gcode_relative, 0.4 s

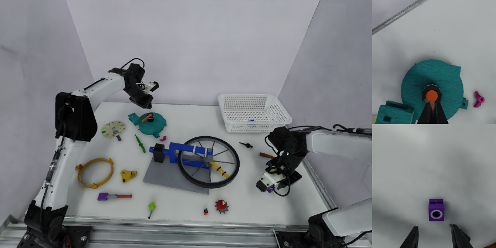R 196 -339 55, 0 0 -100, 86 50 0, 40. L 551 197 138, 41 -29 -87, -58 -81 -1, 0. Camera -174 11 666, 75 0 -66, 2 -100 2

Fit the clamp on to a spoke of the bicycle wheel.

T1 G91 G1 X1.0 Y0.7 Z-2.1 A0.0 B0.0 C0.0 S40.1
